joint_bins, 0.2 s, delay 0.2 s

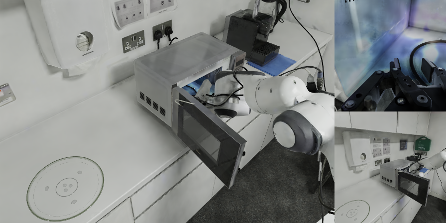R joints -4 42 -2 -90 114 137 45, 842 24 56, 78 55 -30, 58 -82 2, 40. Camera 42 561 862, 64 -39 -66, -52 -85 0

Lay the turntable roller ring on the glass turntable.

128 130 128 128 129 128 127 114
